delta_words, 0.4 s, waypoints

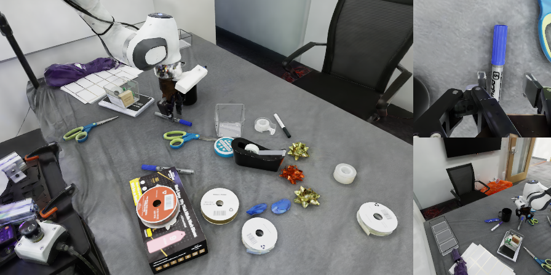R -147 593 788, -1 100 -2, -50 -2 -86, 48. Camera 629, -4 67 74, 100 6 0

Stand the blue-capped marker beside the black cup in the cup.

R right 4 down 21 away 7 tipaway 1 cw 1 close 1
